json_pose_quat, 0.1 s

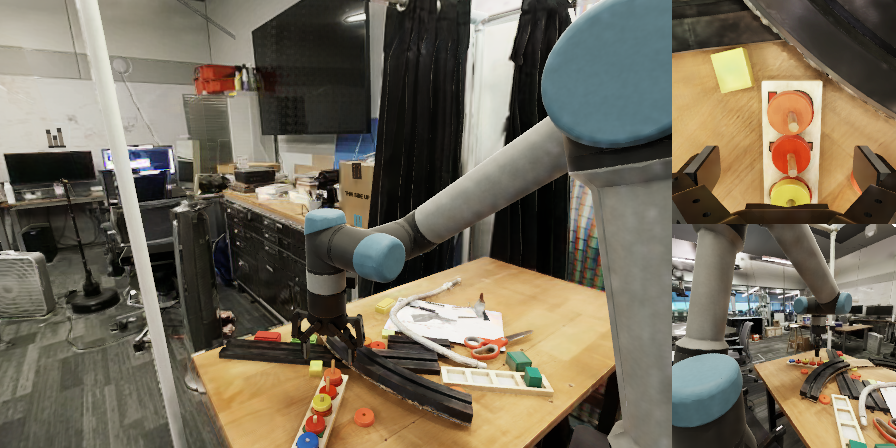R 512 154 83, 0 0 -100, -83 -55 0, 85. Camera 31 547 524, 73 -64 -25, -66 -75 -2
{"arm": {"position": [0.512, 0.154, 0.083], "rotation": [0.001, -0.882, 0.472, 0.000], "gripper": 0.085}}

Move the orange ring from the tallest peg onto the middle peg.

{"arm": {"position": [0.519, 0.138, 0.053], "rotation": [0.000, -0.882, 0.471, 0.001]}}
